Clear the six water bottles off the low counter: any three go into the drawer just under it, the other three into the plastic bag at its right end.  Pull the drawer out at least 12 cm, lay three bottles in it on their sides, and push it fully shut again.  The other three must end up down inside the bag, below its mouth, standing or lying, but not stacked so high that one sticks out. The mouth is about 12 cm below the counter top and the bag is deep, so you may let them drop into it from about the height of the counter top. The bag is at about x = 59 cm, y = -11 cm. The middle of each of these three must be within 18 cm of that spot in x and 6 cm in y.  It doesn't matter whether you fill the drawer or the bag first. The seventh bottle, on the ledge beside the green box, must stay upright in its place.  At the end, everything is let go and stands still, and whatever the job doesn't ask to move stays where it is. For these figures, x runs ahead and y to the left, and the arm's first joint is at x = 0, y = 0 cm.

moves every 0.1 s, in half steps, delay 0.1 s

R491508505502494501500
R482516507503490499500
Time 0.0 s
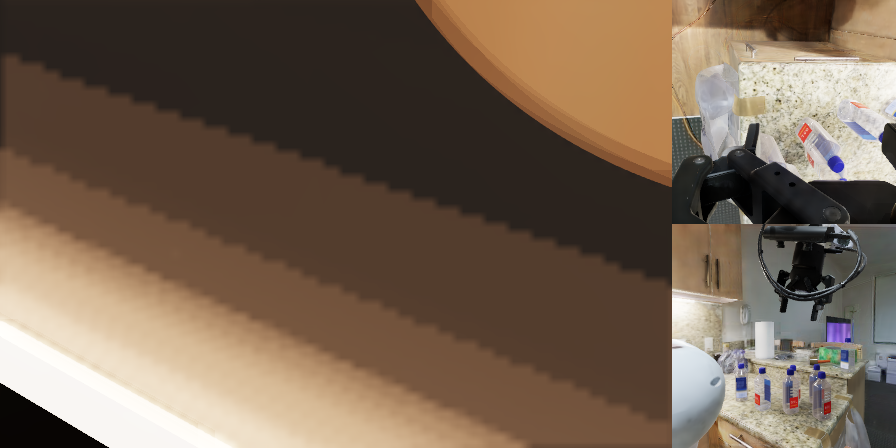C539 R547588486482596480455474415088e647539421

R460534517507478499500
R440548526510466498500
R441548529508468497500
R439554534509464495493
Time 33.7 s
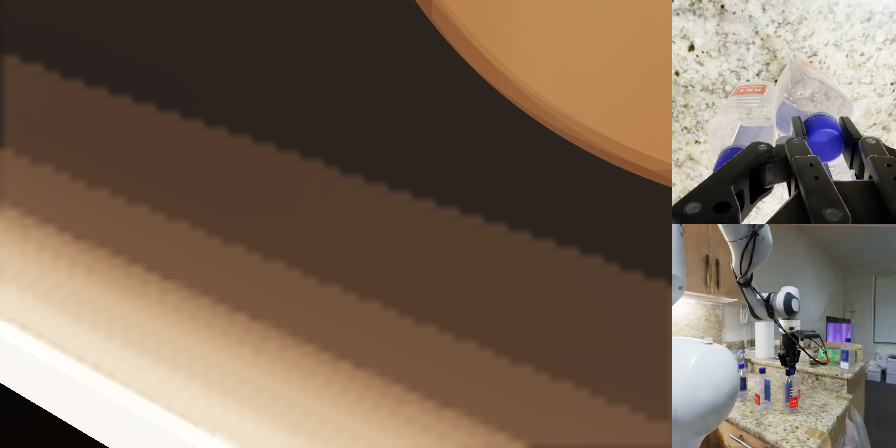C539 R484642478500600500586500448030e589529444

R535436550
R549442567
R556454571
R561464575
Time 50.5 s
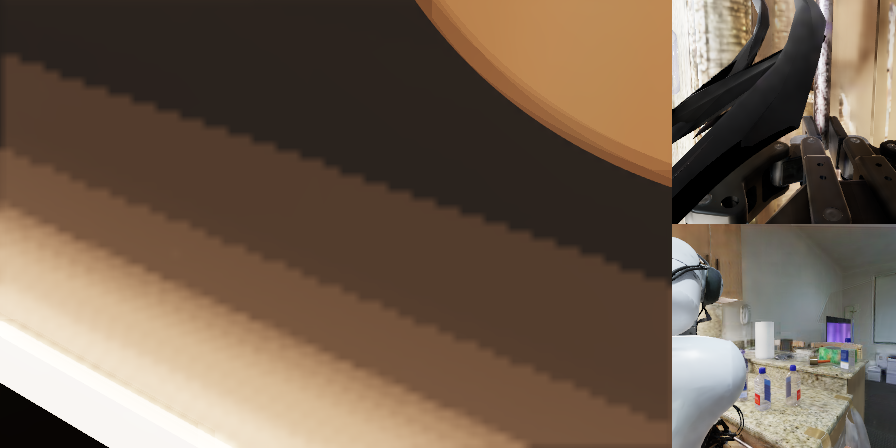C539 R497704420434543562538590478013e549559408

R503500497
R509502495500502500490
R520502489497502497490
R530502482494502493490
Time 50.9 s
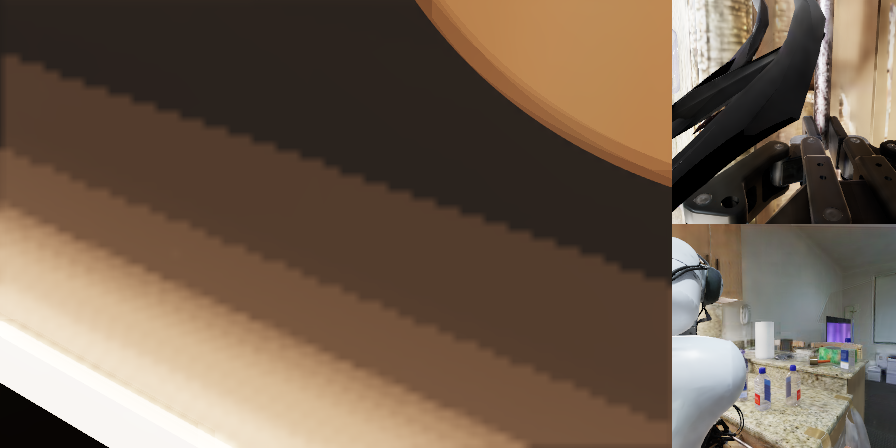C539 R497704420434543562538590478013e549559408

R544502474489502484490
R557502466484500476490
R568504460479500469490
R571504457476500465490
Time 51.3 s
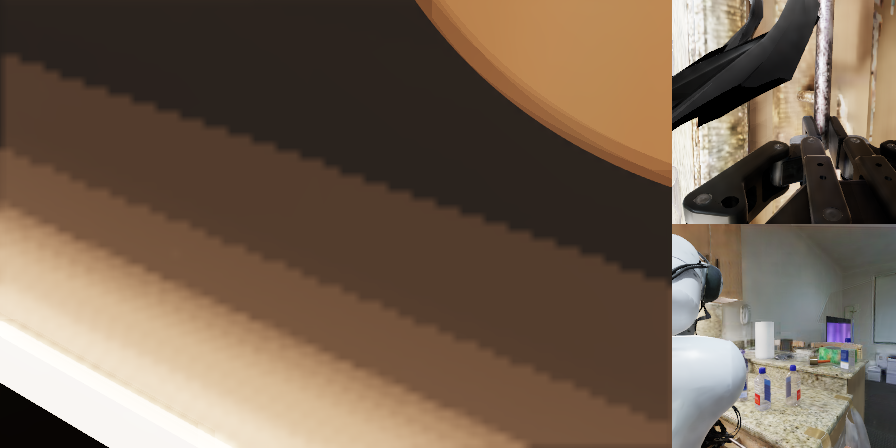C539 R502704418439550562545586475013e552556409

R574504456474498465490
R574504456474498465490
R574504456474498465490
R575504454474498465490
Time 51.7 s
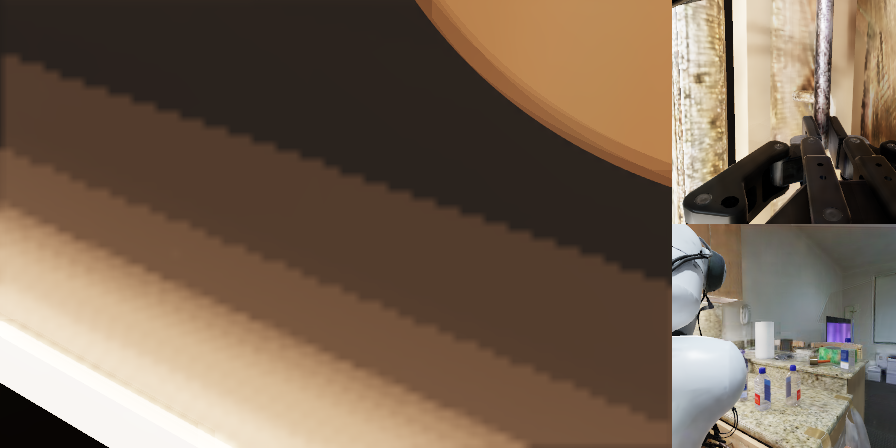C539 R510704413449565556558574467013e556549414

R577504455474500465490
R577504455474500465490
R577504455474500465490
R574504456475500467490
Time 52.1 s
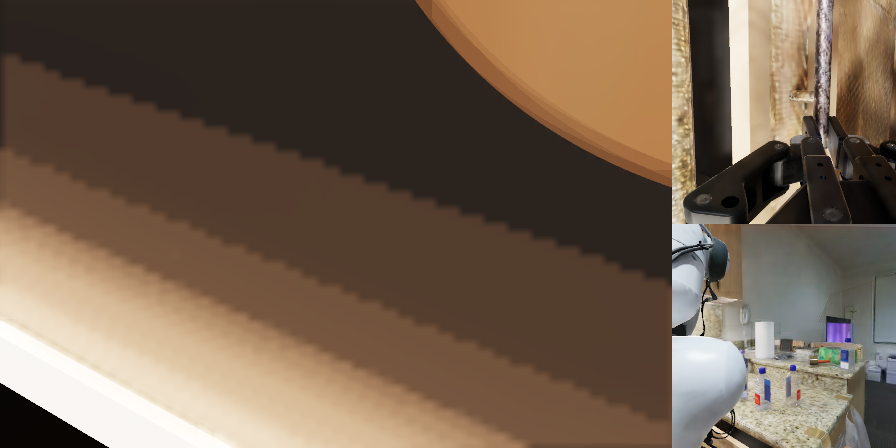C539 R519704408461578549569560460013e560545418

R558504467482500477490
R553504469484500482514
R550504470487500485506
R547504473488500488506
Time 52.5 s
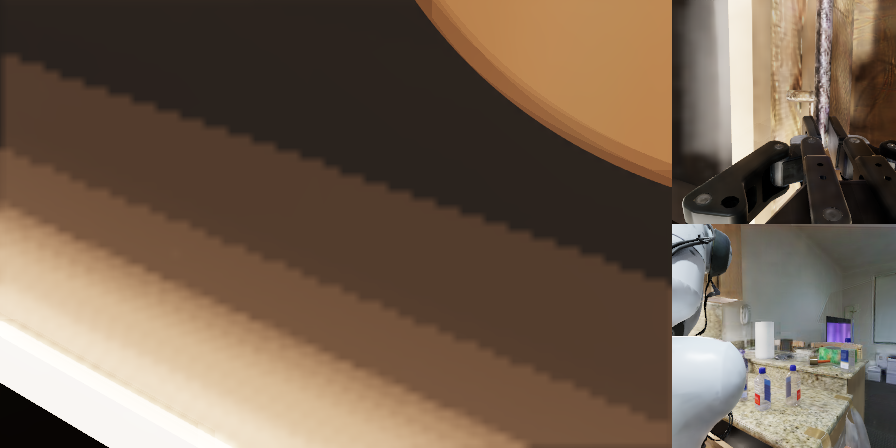C539 R525704404469585543575549457019e562542420

R543502477491502492500
R543502477491502492500
R539502480492502494500
R539502480492502494500
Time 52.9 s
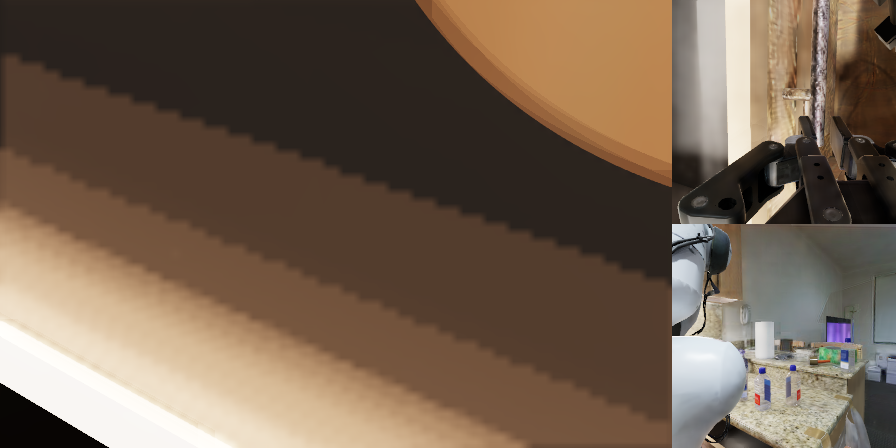C539 R528704402472587542577546456019e563542420

R533502484493502497500
R531502483493504497500
R533502484493504497500
R530502487495504498500
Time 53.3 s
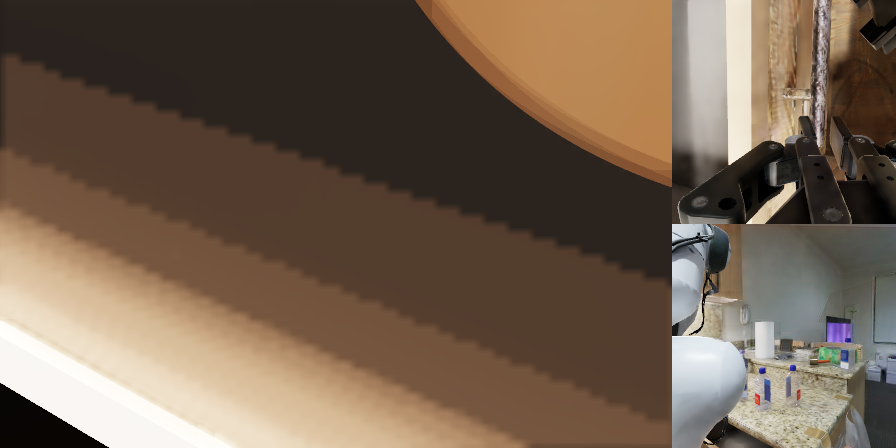C539 R530704400473587541578545456019e564541420

R527502488495504498500
R522502490495504498500
R519504491495504498500
R518504493
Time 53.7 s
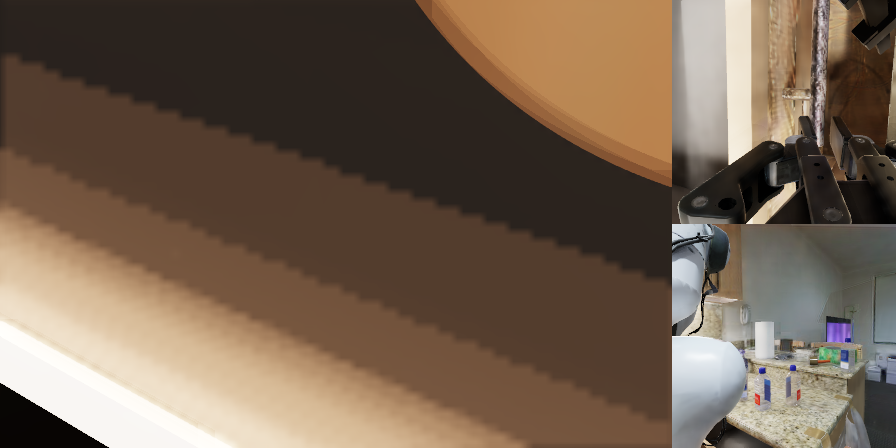C539 R531704400473587540578544456019e564541420

R518504493
R518504493
R515504496
R510502498
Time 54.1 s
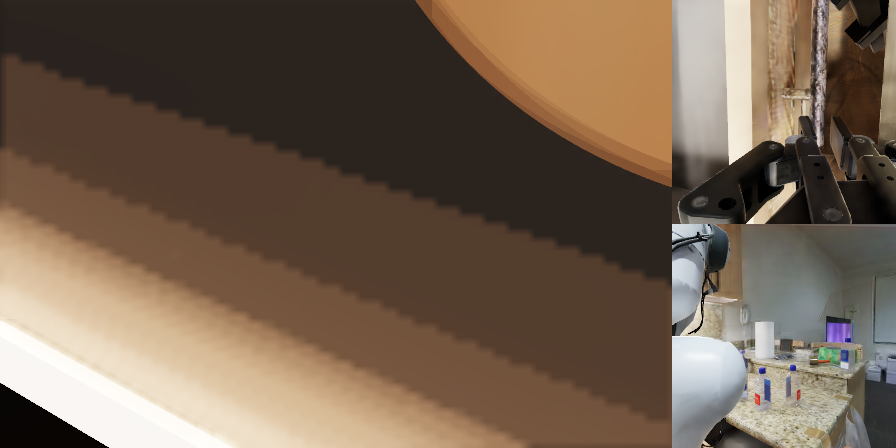C539 R533704399474588539578543455019e564541420

R506502501
R504502502
R503502503
R501502503
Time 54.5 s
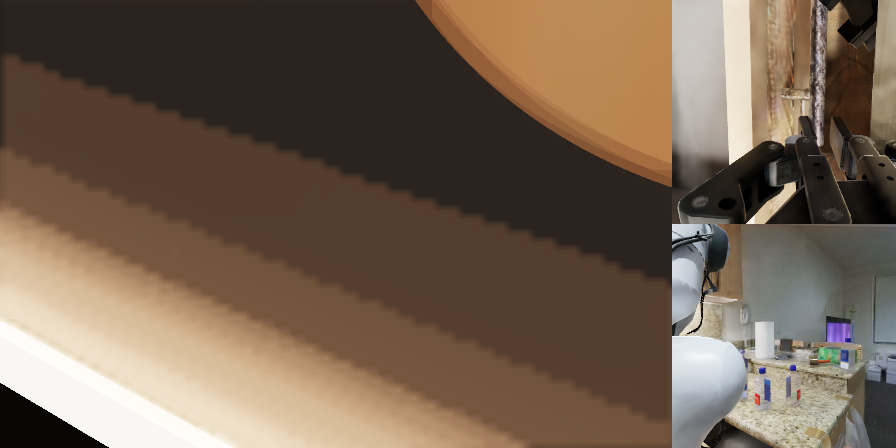C539 R533704398475589538578542454019e565541420

R501502503
R501502503
R501502503
R500502504
R501502503
R501502503
R501502503
R501496503
R501490503
R502474501
R502456501
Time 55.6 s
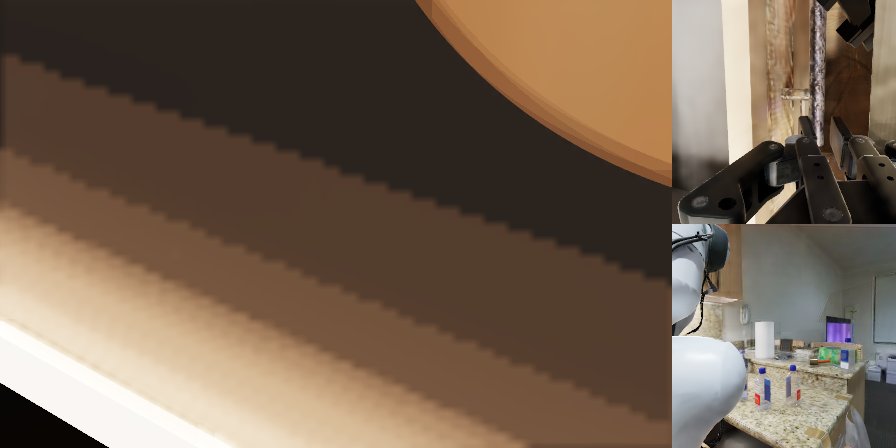C539 R534704398475589538577542453019e565540420

R500420500497496497500
R498388499493494495500
R480360511486492492500
R455340528484490493500
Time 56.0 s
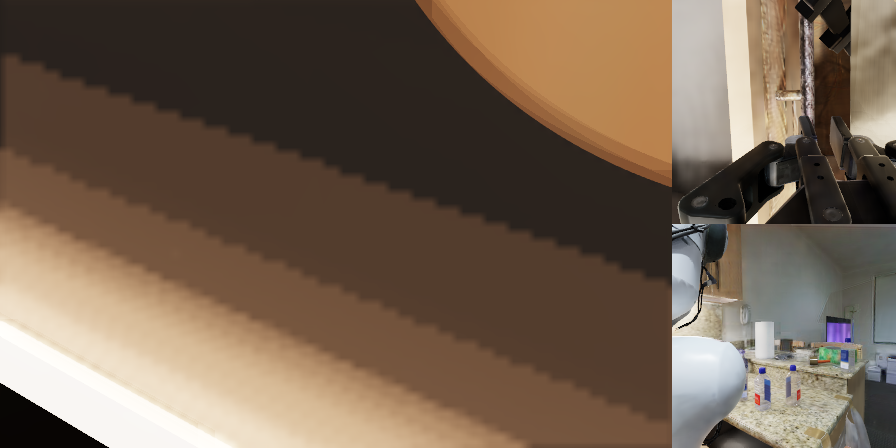C539 R537696396484592536579533449019e576535423

R448370534487490499506
R424378554487488501506
R411386568485488495500
R394386578481490489500
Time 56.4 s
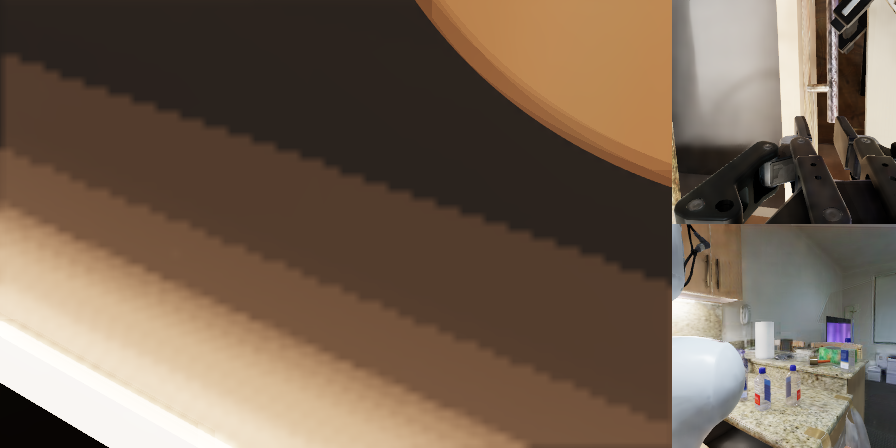C539 R530680401489595528581525447025e596528427

R383382582478490486500
R384380580479490484507
R386378576479490482507
R392376573478492486509
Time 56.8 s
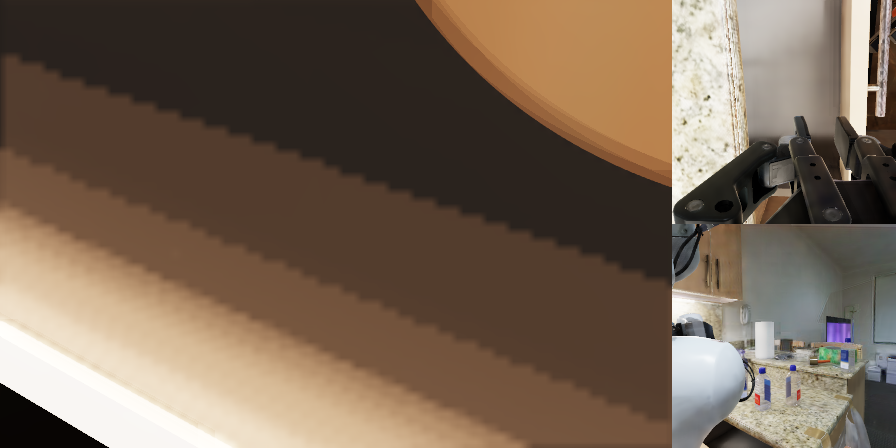C539 R515666414496599516583512445032e604527432

R396374572476494490500
R408370580475498498506
R417366584474502504500
R430360589471506511507
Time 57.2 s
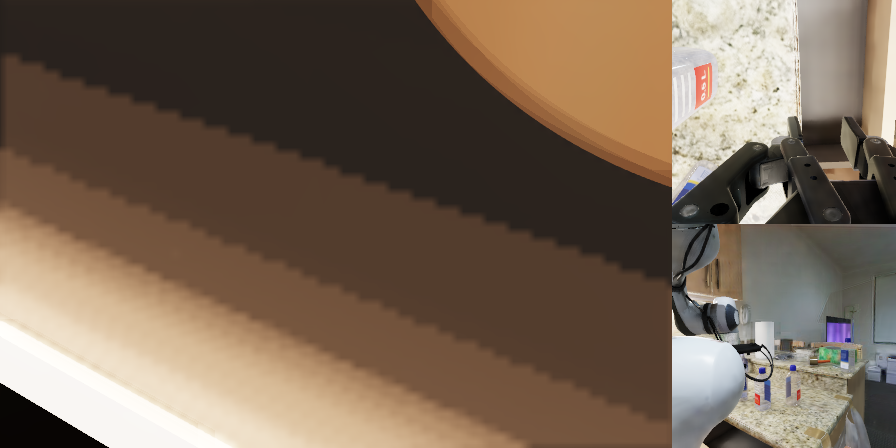C539 R501650426498600503582503443038e606526436

R440356592471508516500
R448360589469508521507
R454366585468508523500
R460392570466504527506
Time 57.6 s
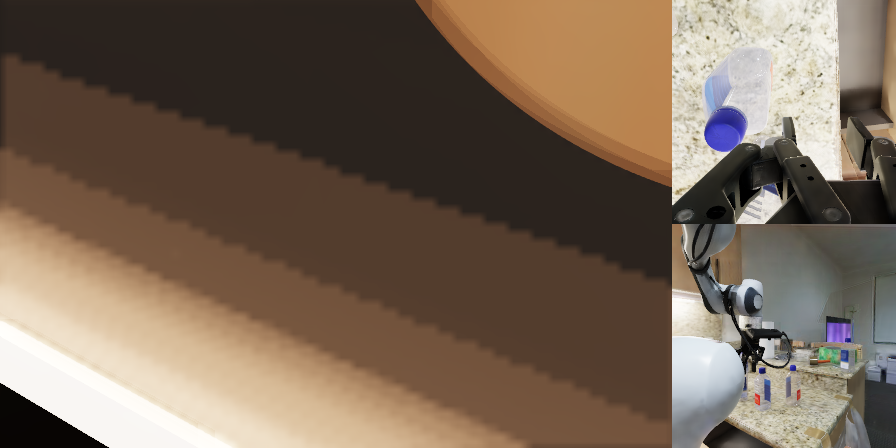C539 R492633439488598488576501435046e611527440

R467416560466502529500
R474450543463498530507
R477476532463496534500
R479498523462494538507
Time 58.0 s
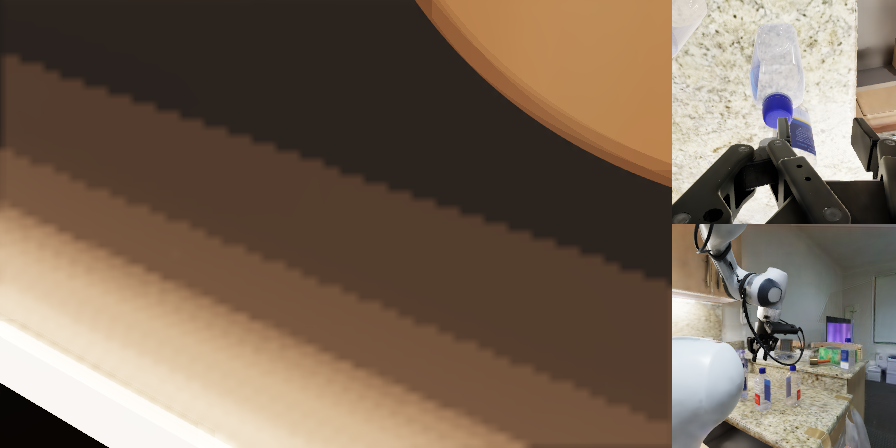C539 R488626447474592469574498432054e615527443

R483512514463494540500
R485518513462494542506
R485516513466494542500
R484508512477494533500
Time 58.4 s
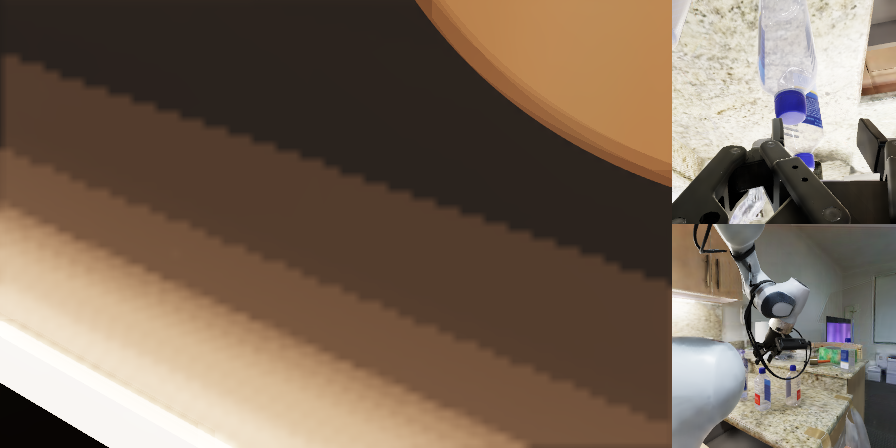C539 R488630449459576451574496432060e615527448

R482504512481494529500
R478500510484494526500
R479500508484494526500
R482500507485492524500
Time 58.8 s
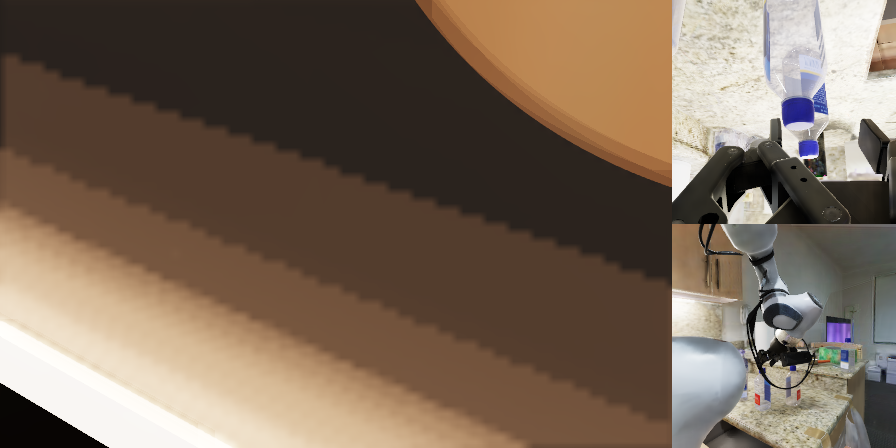C539 R487633451450566444573497432060e613528451

R483500508483492523506
R482500507483492523506
R482494507489492521505
R482490507495492515500
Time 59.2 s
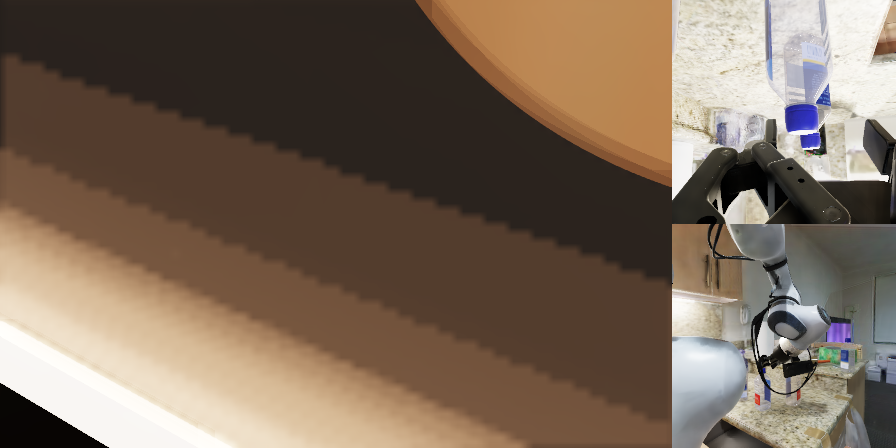C539 R487636452445556438573497432066e609528452

R481484505499492513500
R479478502500492511500
R479476504500494509500
R481478505500494509500
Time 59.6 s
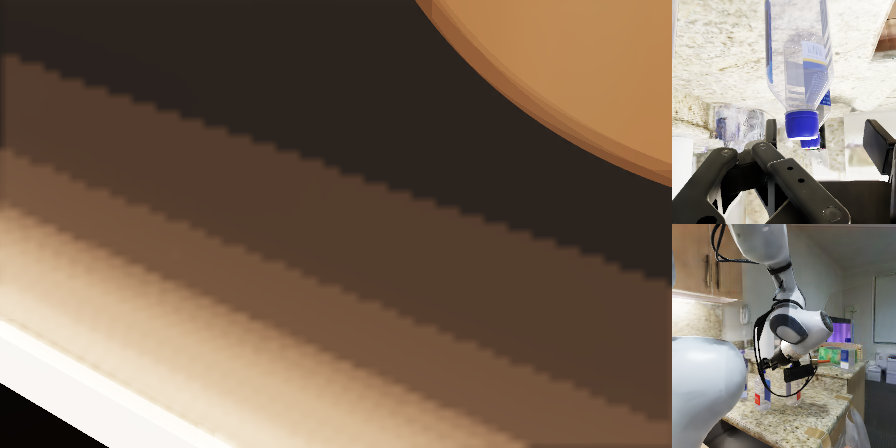C539 R487636451444554437574497432066e607528452

R482482507501494507500
R489488506502496505500
R494496504
hold
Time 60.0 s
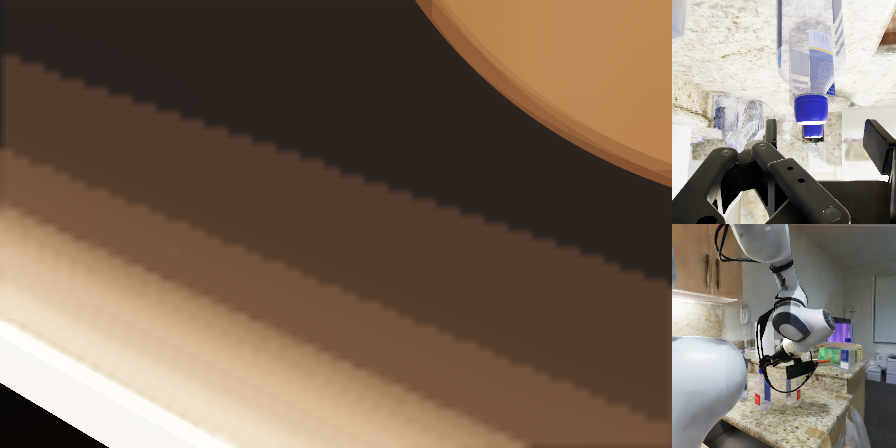C539 R484633452444553436575500434066e606528452

hold
hold
hold
hold
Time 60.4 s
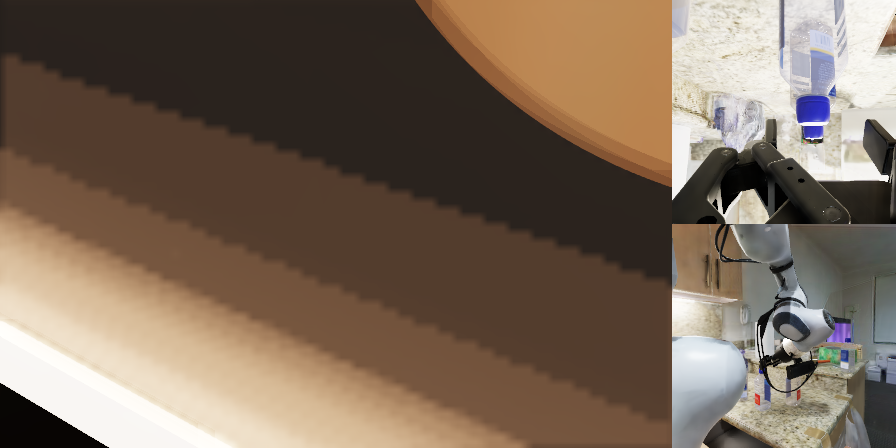C539 R484634452444553436575501434066e605528452

hold
R492510488
R482520477
R476528470
R474534469
R476532476
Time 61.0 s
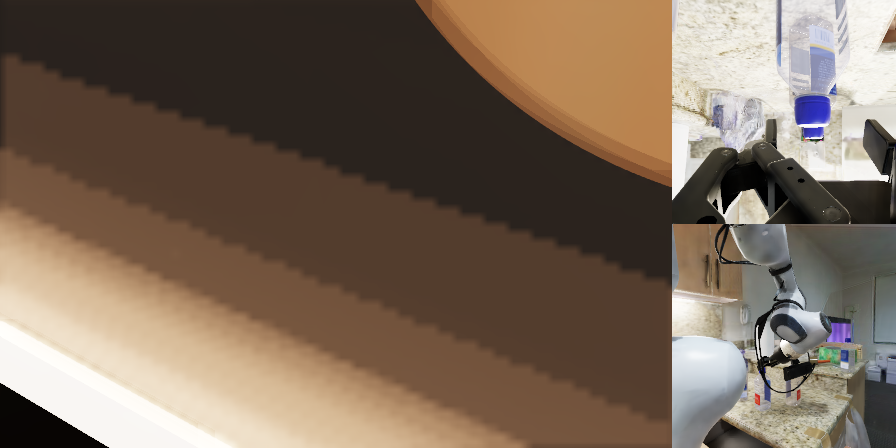C539 R482636448444552435575500434066e602528451

R475528482
R477522488
R481518489
R485512494
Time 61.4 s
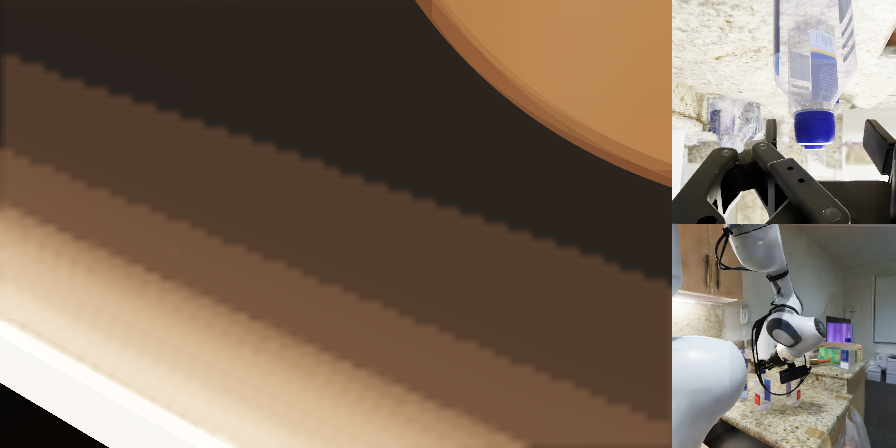C539 R479639446444552436575500434066e598528449

R489508495
R493504497500500500460
R495502498500500500460
R496502498500500500460
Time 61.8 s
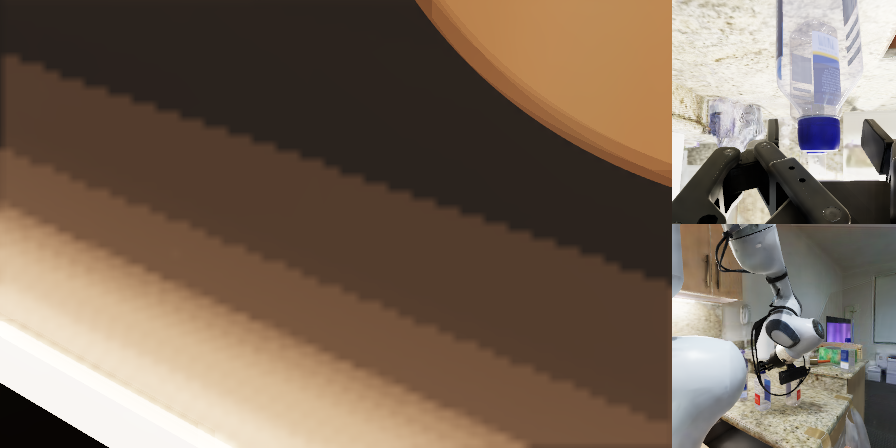C539 R479640445444552436576500435054e596528448

R496502500500500500460
R496502498500500500460
R498502499500500500464
R500502500500500500469
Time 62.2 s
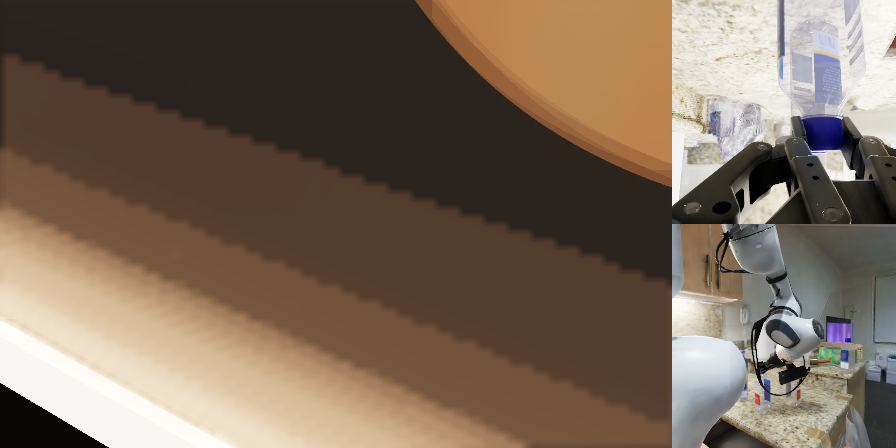C539 R478640445444552436576500434030e595528448

R501502503500500500470
R501502503500500500470
hold
hold
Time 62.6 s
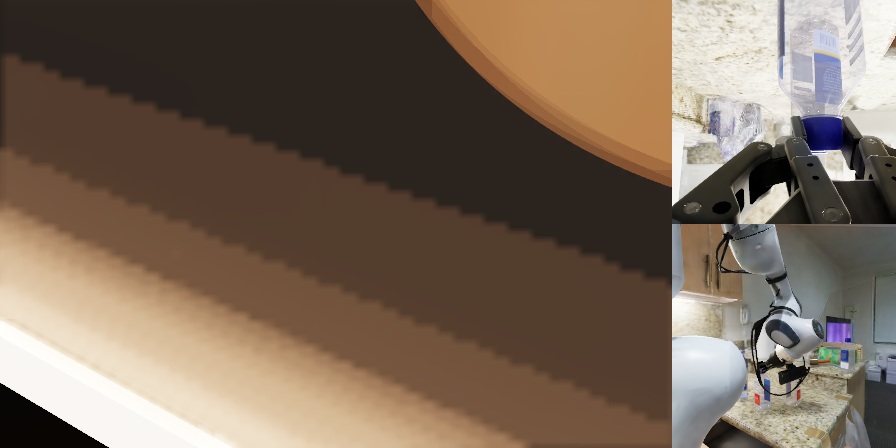C539 R478640445444552436576500435030e595528448

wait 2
R502490501
R502478501
R507464494507500494490
R510454487513500490490
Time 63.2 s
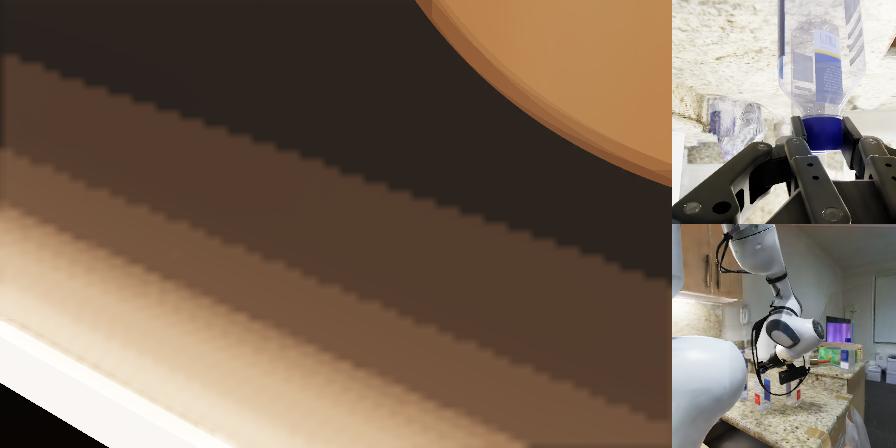C539 R478640445445553436576500435030e596528448

R520456474525500483490
R527460464534500478490
R535470454540500474490
R542478453542500475490
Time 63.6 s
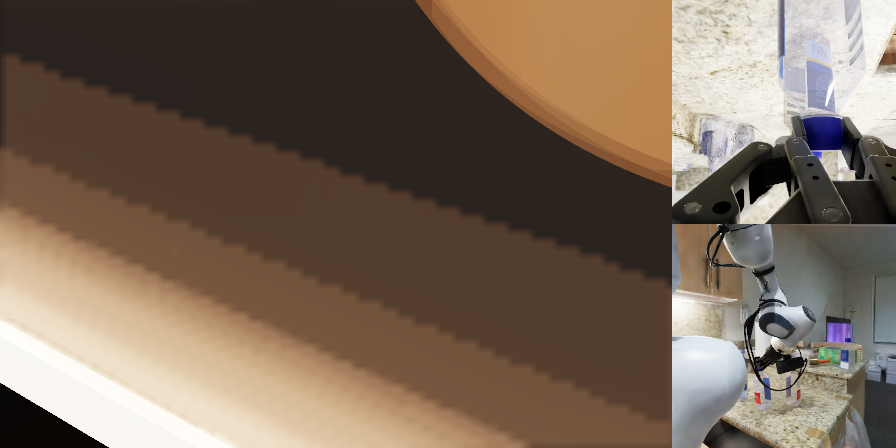C539 R479637442452566442578501437030e601527448

R546484455544500475490
R546488461544502475490
R545490463544502475490
R541492461545504476490
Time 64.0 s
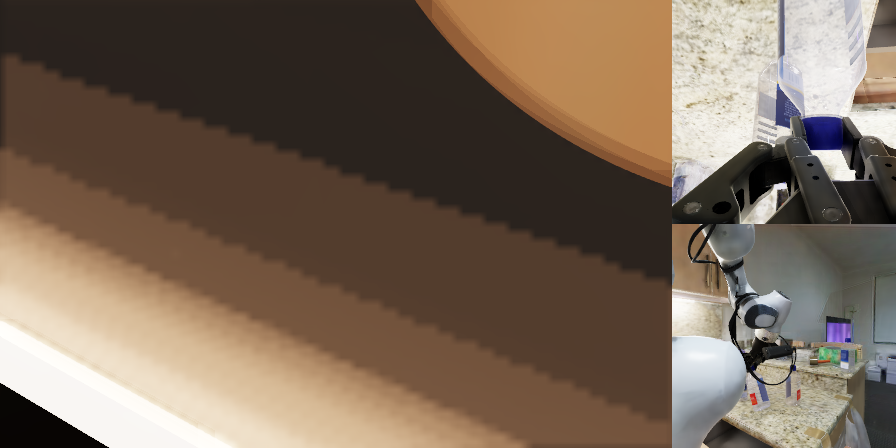C539 R485638433469586459581502441030e607527444

R544502454546504479490
R548512445545502478490
R553522440542502479490
R554530441537502481490
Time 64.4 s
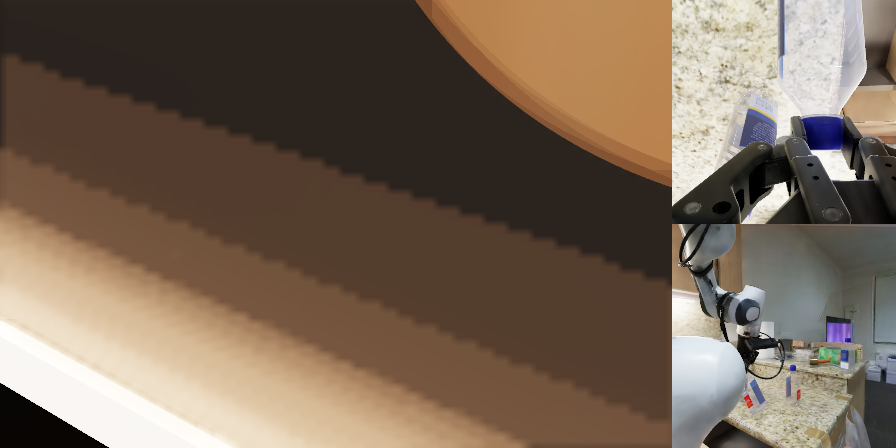C539 R491642423482596480582504443030e608526439

R546530450533502484490
R541536450532502486490
R539538452532502486490
R537540446532502486490
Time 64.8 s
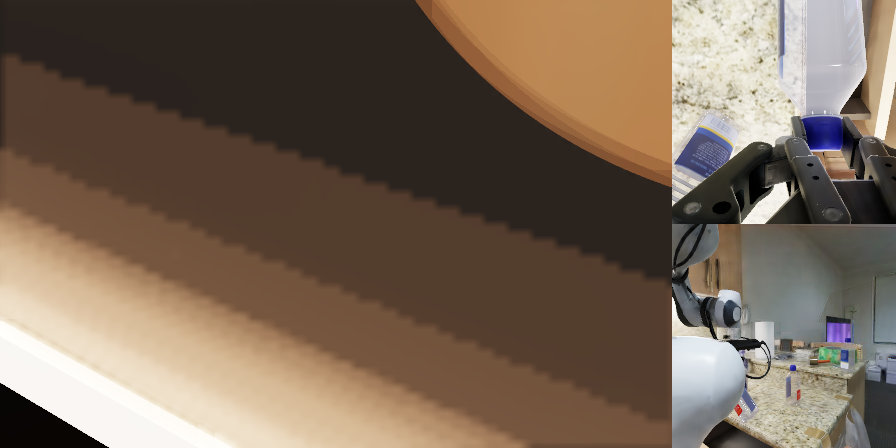C539 R500649414493600495584504445030e606527435

R521522463524502491490
R512522464524502491490
R507522468524502491490
R506524467526502492490
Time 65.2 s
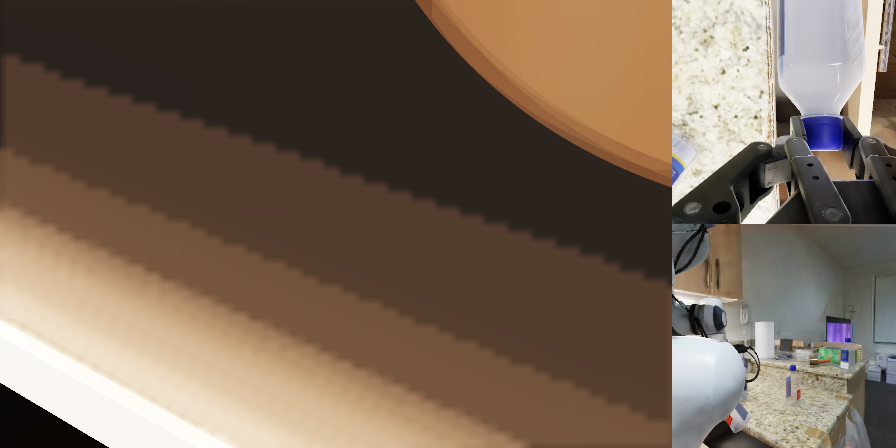C539 R506656408501600507585503447030e601527432

R504524467523502493490
R496514474517502496490
R489510484515502500490
R484508493514502502490
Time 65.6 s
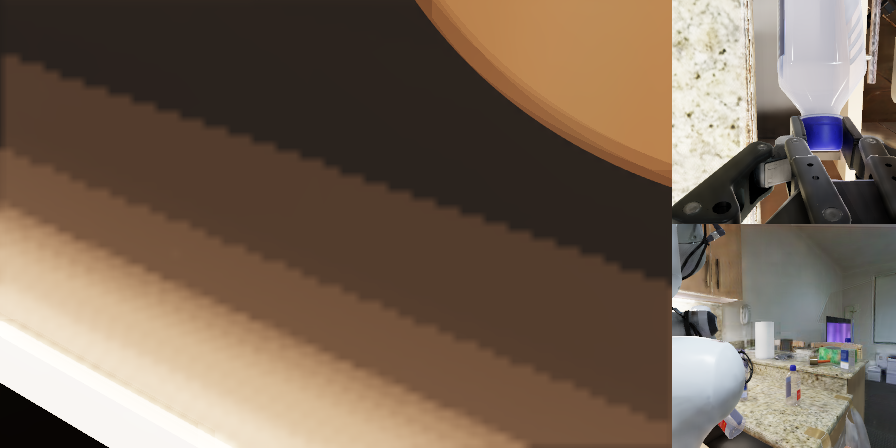C539 R508662404507599515585502448030e594528430

R485506495514502502490
R485504495513502501490
R485504494512502503490
R485502495512502503490
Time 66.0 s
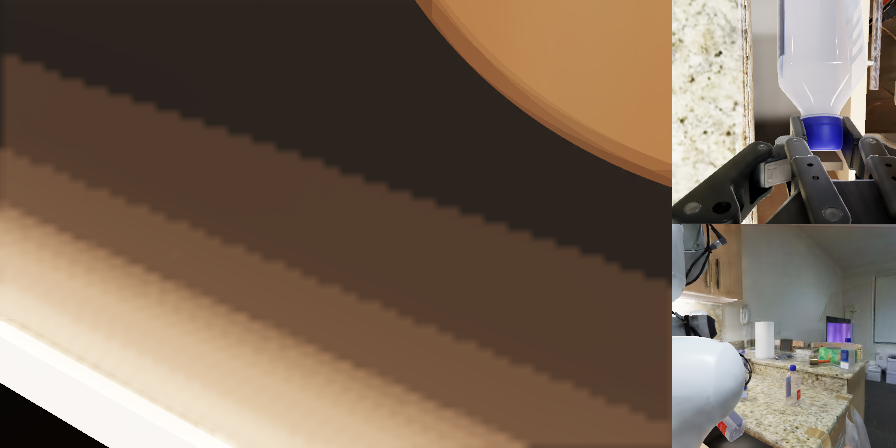C539 R509665404509598519585502448030e589529430

R485502495512502503490
R485498494510502502490
R484492493509502504490
R484488493508502506490
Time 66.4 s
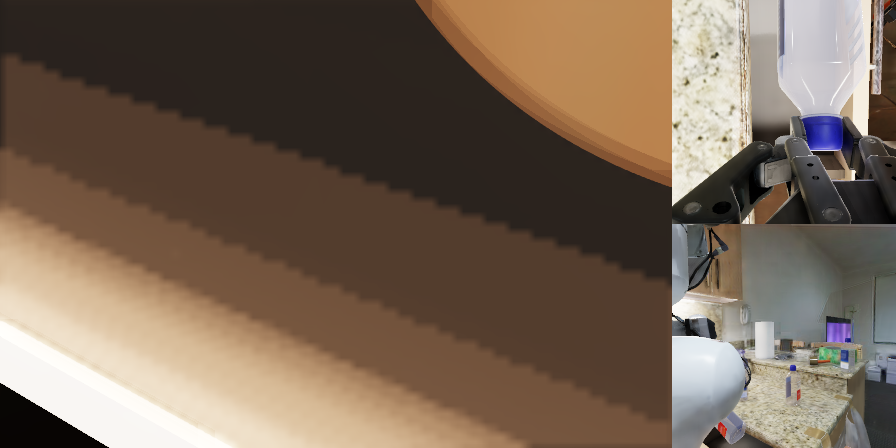C539 R509668404512597522585501448030e585530429

R485484495508500508490
R485480495505500509490
R486480496505502509490
R486478496505502509490
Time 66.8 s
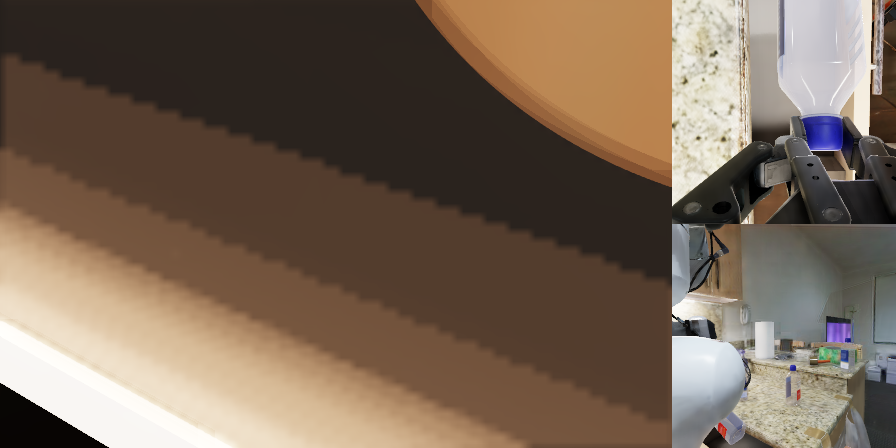C539 R508669404512597522585502448030e584530429

R488480497506500507490
R494484499504500506490
R498488504
R501492507
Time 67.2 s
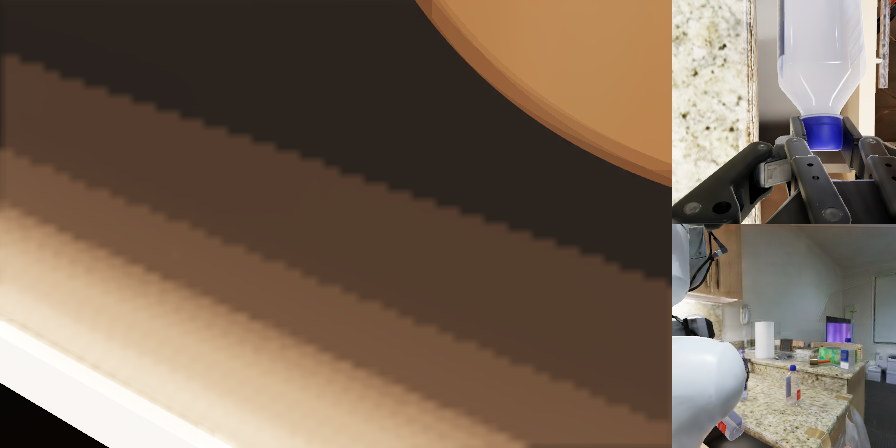C539 R506667402509597524585505448030e585530429

R503496508
R504500506
R507502503
R508504501
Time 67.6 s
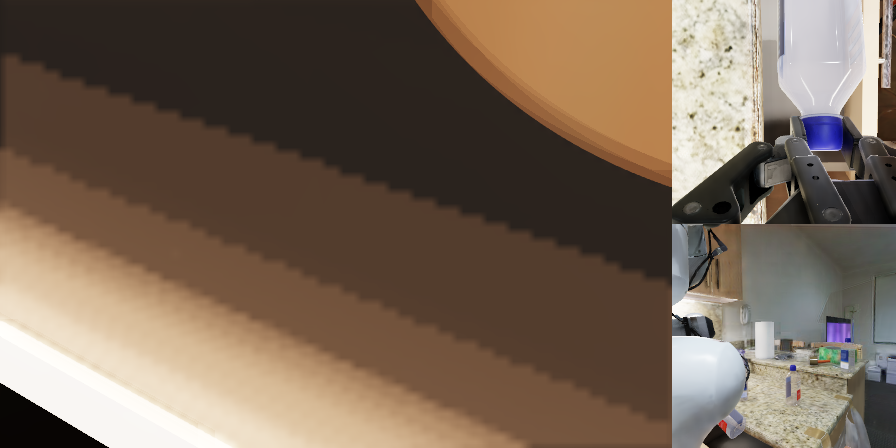C539 R506666403508597525585506447030e585530429

R506502501
hold
hold
hold
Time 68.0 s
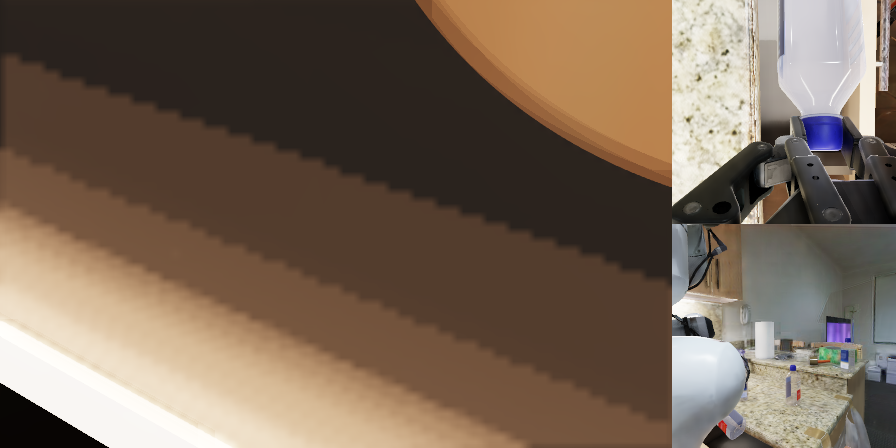C539 R507666403509596525585506448030e586530429

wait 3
R498512499
R499524497
R499552497
R497578497
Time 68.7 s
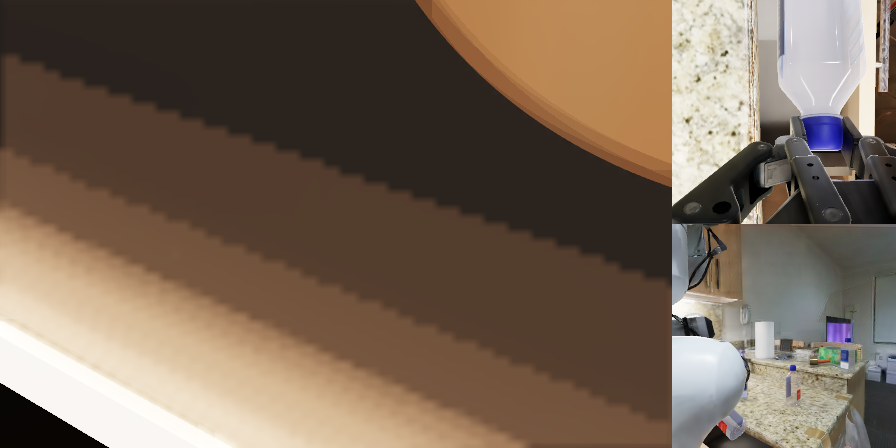C539 R507667404508597525585506448030e585530429

R497602497498498499490
R496616494
R494598493
R496598489499492497490
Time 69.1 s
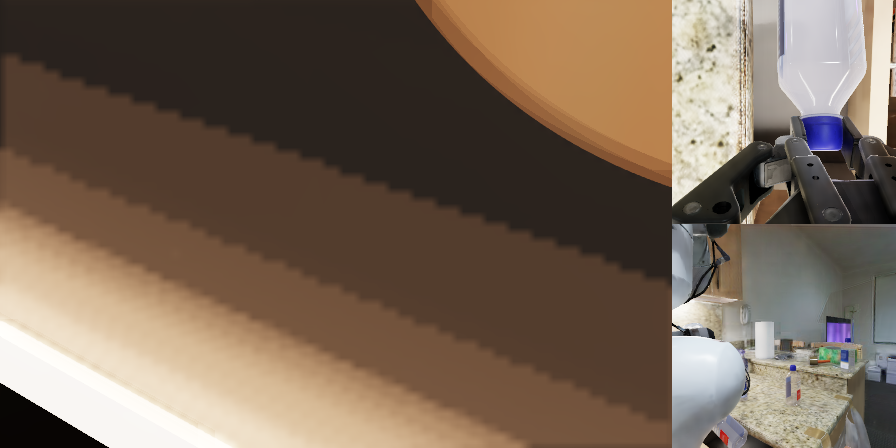C539 R508680404507597525586506450030e578533428

R494598489501482498490
R492576488501484498490
R495570487500478496490
R493564486500468491490
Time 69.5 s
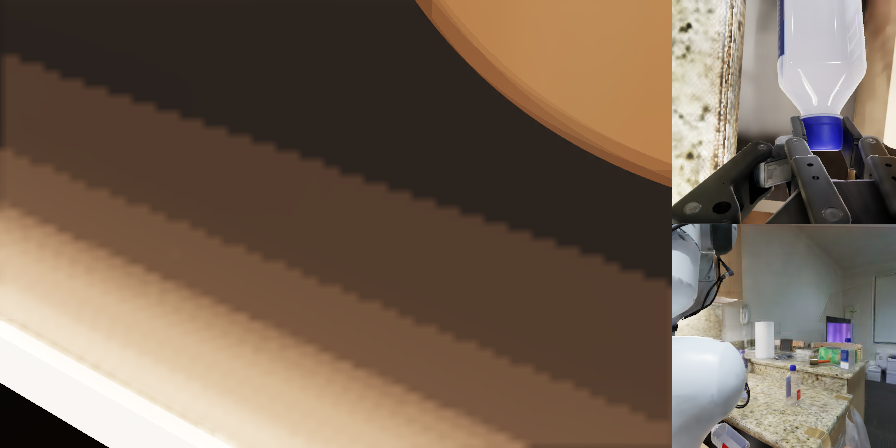C539 R510690404506596527591506458030e569537427

R489550486499460487490
R487540485500454480490
R484532486501452478490
R485526489502452475490
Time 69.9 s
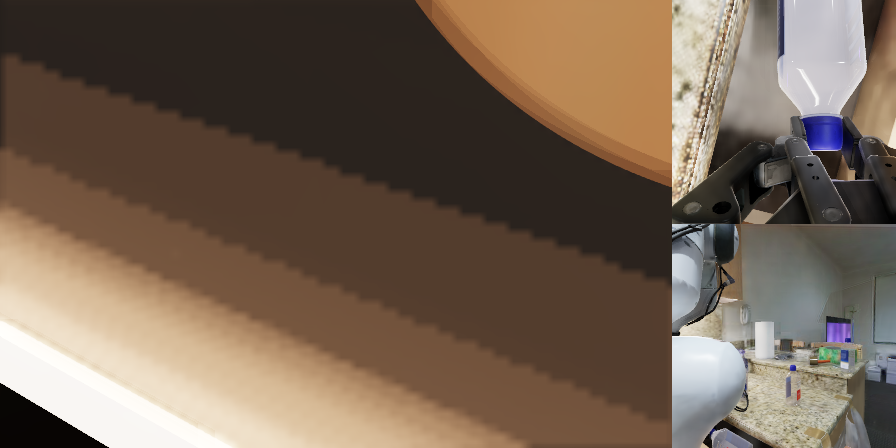C539 R510695404507596528597500478030e565539426

R486524492507450475490
R485524494509450475490
R482526496511450481490
R481528498513450481490
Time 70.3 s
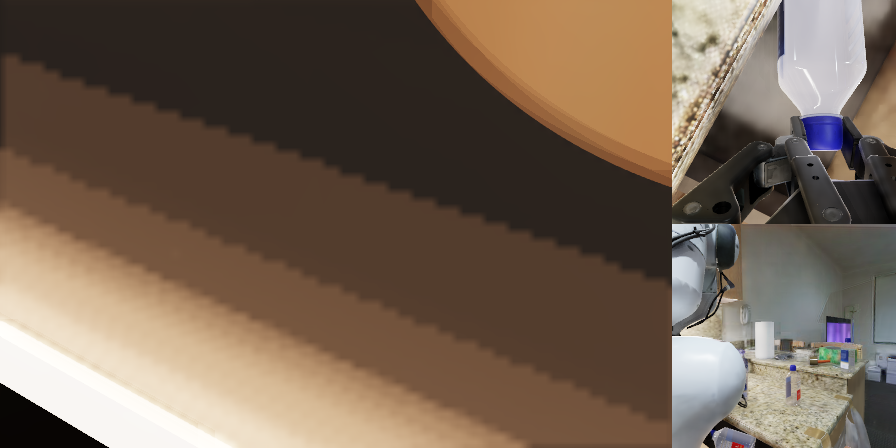C539 R510696404508594534600491502030e562541425

R478530499514450489490
R477532498514450493490
R474532499513452501490
R472532503510454507490
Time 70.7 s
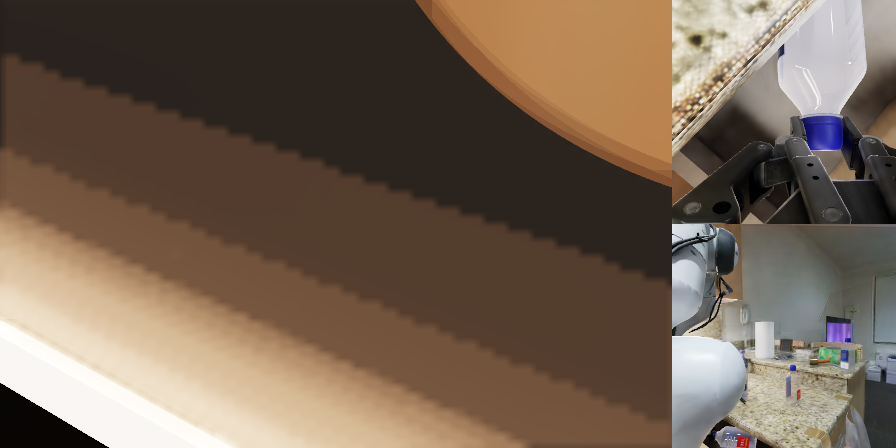C539 R508698405502591540596487523030e560543423

R476528500506466507490
R480528500503474508490
R485526500500476511490
R485528500499474513490
